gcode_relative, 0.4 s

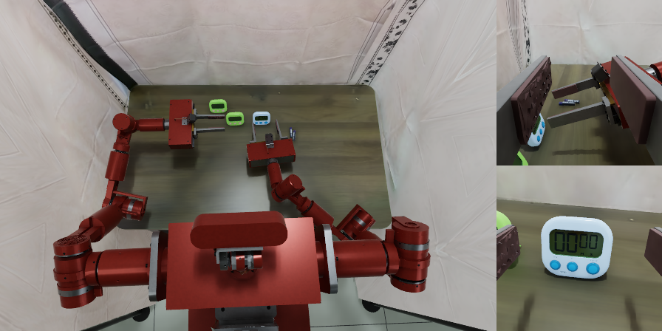R 501 -92 72, 95 9 -28, 10 -100 1, 82. L 458 65 197, 1 -100 -3, -100 -1 0, 38. Camera -16 -18 1202, 30 0 -95, -4 -100 -1

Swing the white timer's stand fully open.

T1 G91 G1 X-3.3 Y-2.5 Z4.3 A0.0 B0.0 C1.1 S82.3
T2 G91 G1 X0.0 Y0.0 Z0.0 A0.0 B0.0 C0.0 S38.3
